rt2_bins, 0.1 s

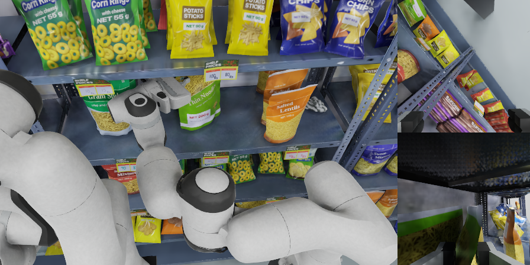R 557 64 234, 52 -86 5, -85 -52 -4, 19. L 94 557 -31, 47 11 -88, -74 60 -32, 78. Camera -290 96 865, 67 -7 -74, -10 -99 0

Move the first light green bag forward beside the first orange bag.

0 128 128 128 127 127 128 211 128 128 128 128 128 128 0
